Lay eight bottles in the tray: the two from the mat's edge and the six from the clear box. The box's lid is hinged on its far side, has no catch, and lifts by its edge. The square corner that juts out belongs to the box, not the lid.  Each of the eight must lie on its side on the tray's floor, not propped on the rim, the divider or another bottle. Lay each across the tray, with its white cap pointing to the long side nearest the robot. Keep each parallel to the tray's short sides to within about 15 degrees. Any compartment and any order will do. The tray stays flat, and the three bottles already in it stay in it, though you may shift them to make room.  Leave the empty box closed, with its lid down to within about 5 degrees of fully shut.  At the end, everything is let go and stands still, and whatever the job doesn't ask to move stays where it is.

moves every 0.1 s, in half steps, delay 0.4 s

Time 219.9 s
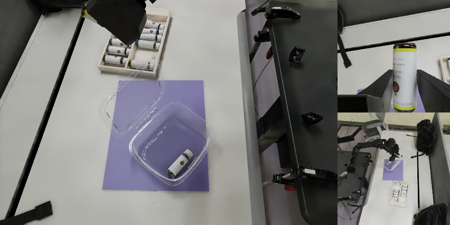C563 R474562320429570502517514597022

hold
R487528524504500496500
R468606585511500480500
R458702665515500462500
R480776722515498448500
R500680640507498466500
R527670631501498470500
R543680635497496472500
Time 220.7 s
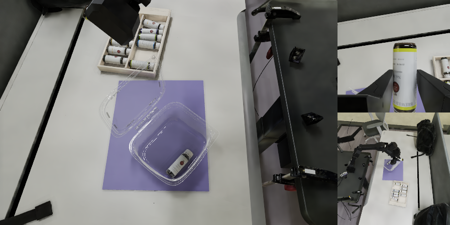C563 R470574331434575506519509598022

R551666623497496474500
R533582557498500486500
R500508500
R492492492
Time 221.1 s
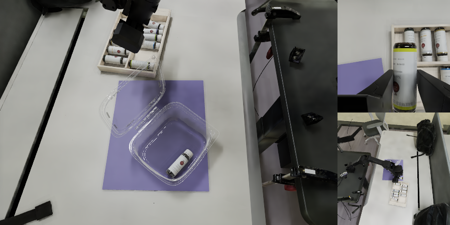C563 R472615363454589508518501598022

hold
hold
hold
hold
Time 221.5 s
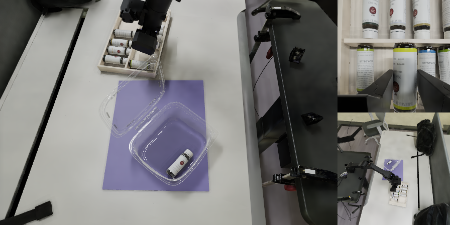C563 R478631375463593506517500599022

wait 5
R498512500500500494500
R496520500498500490500
R498528502498502492500
R500532500
R500522500
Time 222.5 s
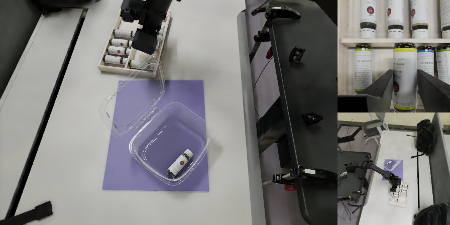C563 R478632375463593506517500599022

R500522502
R500526502
R500520500
R504508506
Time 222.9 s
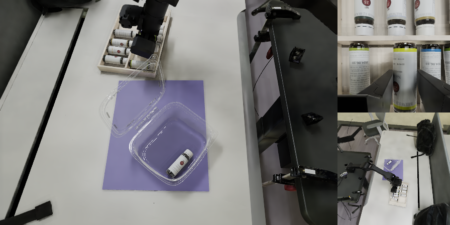C563 R477637375467594505518500598022

R504500514
R502502514
R500504506
R500506500500498500514
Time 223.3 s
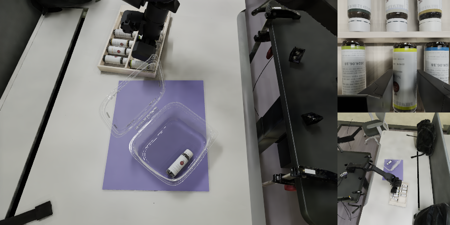C563 R477641375467594505518501598022

R500506498500498500507
R500498500
R502494504502502500494
R506462498
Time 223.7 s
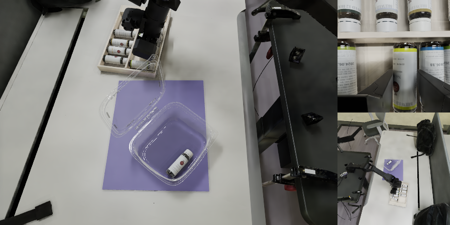C563 R478641377467594506519500598024

R510434498
R519412474500494500505
R525406455498488500506
R532414435498486500500
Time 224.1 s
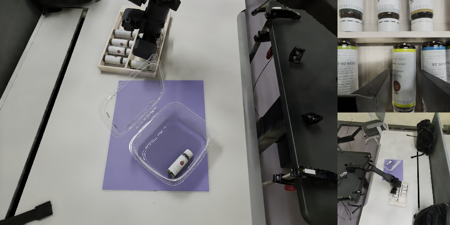C563 R478640377467594506518500598029

R536420423500486500500
R540428419500488500500
R540430417500488500500
R542432417500488502500
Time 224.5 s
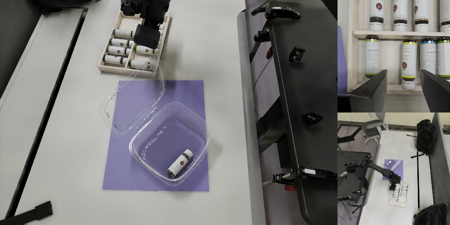C563 R482623371467594504514501599033

R540434413498486502500
R542434413498486500500
R542434411500486500500
R542436411500486500500
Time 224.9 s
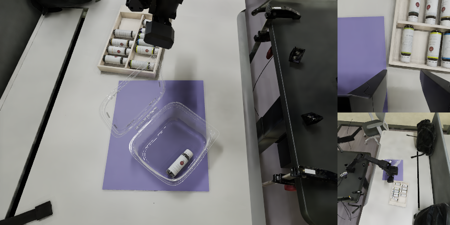C563 R489607355466594501504501600033

R542438413498488500500
R542438413498488500500
R542438411500488500500
R542438411500488500500
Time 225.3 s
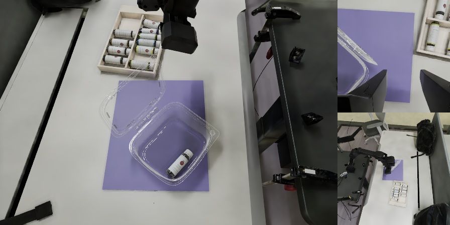C563 R497593337465594497494501600033

R542436409500486502500
R542438411500486502500
R542440411500488500500
R525464447500494500500
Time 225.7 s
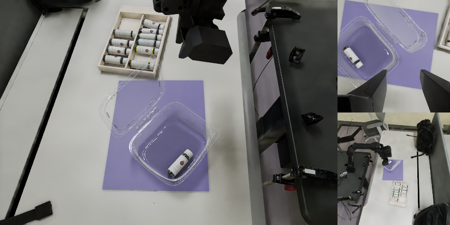C563 R505580320465594493486502599033

R510488484
R500504504
hold
hold
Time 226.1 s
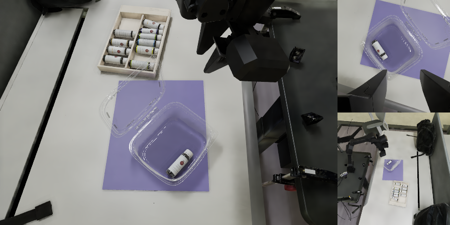C563 R513568302465593490477502597033

hold
hold
R492514496498494498500
R470554481498482494500
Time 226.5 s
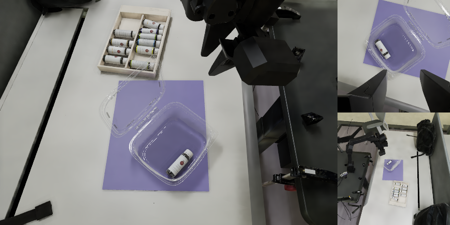C563 R514567302465593490478502597033

R449608465496466490500
R441656450494454490500
R449682449490446490500
R465690453488446492500
R483676462488452494500
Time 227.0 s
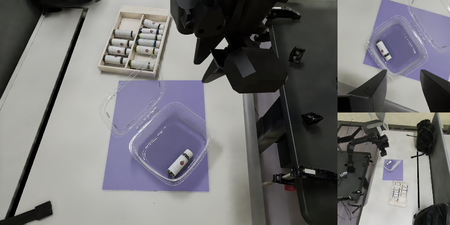C563 R510574300468594487470503595033

R497642472490462496500
R504590484492476498500
R502536494496490500500
R500506498
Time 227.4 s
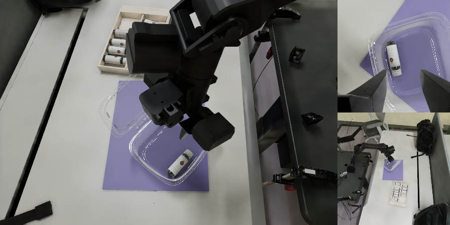C563 R502610290483594470439513578033

hold
hold
hold
hold
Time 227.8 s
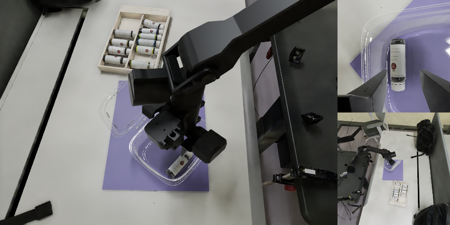C563 R503626287489593464429518568033

R500510498
R502522496
R502530496500498500500
R502524496
R502524496
R502526494
R502530494498498502500
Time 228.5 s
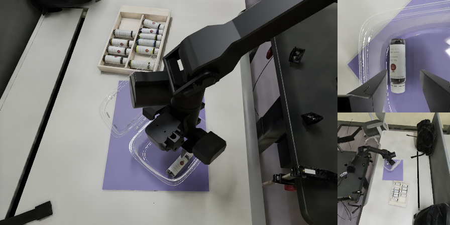C563 R503628287488592464429518568033

R504526496
R502524496
R502528496
R502530498
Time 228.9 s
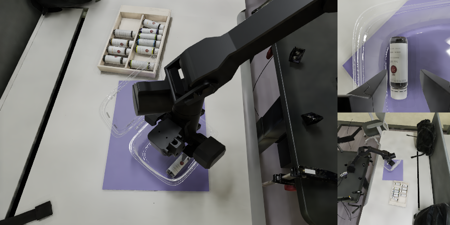C563 R504633286489592463428518567033

R502520498
R502514500
R502512498
R502512498500500500484
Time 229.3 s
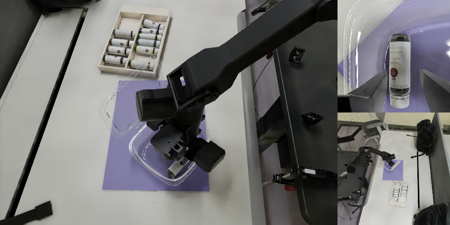C563 R504639285488592462427518566033

R504506496500500500484
R504504496502500500495
R504502498
R502480500
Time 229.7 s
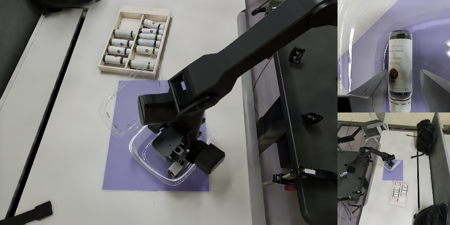C563 R505641285488592462427518566028

R502460502
R498428502500500500506
R498406502
R498396516498514510500
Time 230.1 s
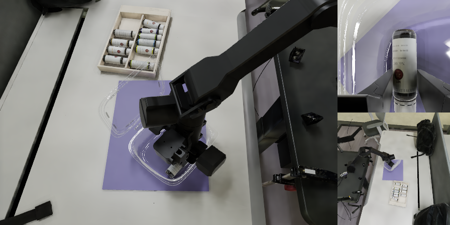C563 R505641284488592463427517566022

R493394530498528518500
R493406550497536522500
R490412562497536522500
R492418574498530518500
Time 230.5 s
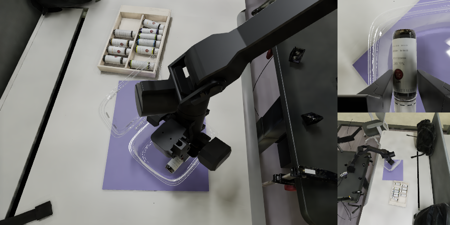C563 R505627285487592463428517567022

R492422580500524516500
R492426584502514510500
R490428584502504504500
R492432586
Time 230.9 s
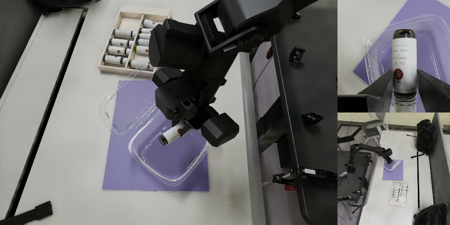C563 R503608294466588467443509582022

R492434588
R492438588
R492438590
R492436590
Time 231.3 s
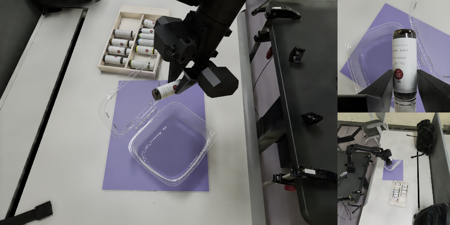C563 R501593311459586470450506586022

R492438590
R495464556
R498488518
hold
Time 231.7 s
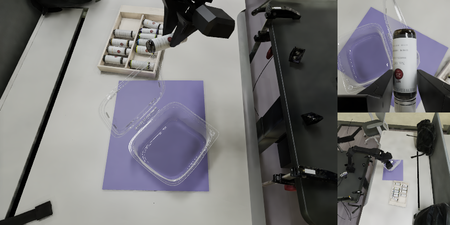C563 R499580329459586470450506586022

hold
hold
hold
hold
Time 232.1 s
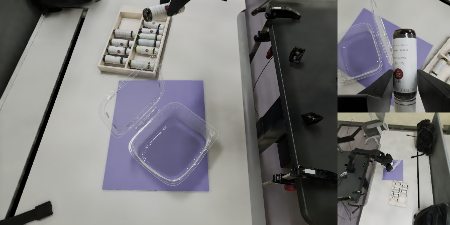C563 R498574338459586469449506586022

R490516512502506498500
R467554535504522492500
R440606567506540486500
R426654590508556482500
R427678602512564484500
R439684602514566486500
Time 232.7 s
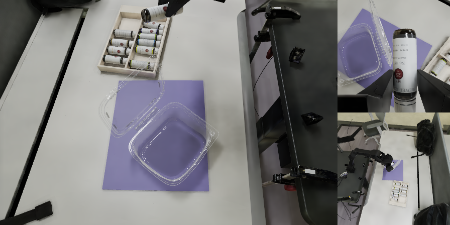C563 R496576339458586471452506588022

R460670595512562490500
R478640573510550494500
R491584548506532498500
R498534518502512500500
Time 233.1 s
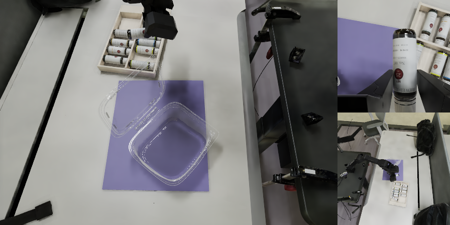C563 R483607357462592494489502599022

R500506502
hold
hold
hold
